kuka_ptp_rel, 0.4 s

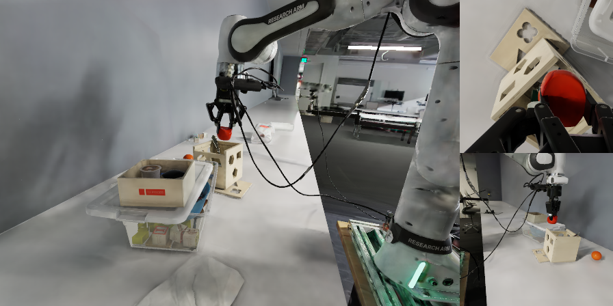R joints -25 3 13 -111 -1 117 48, 567 -131 216, 3 -2 -100, 85 52 1, 38. Camera 356 619 379, 23 -93 -30, -96 -26 8

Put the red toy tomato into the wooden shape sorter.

PTP_REL {A1 -1.16, A2 5.68, A3 -0.75, A4 7.36, A5 -0.89, A6 -2.03, A7 -3.80}
GRIP(0.2)
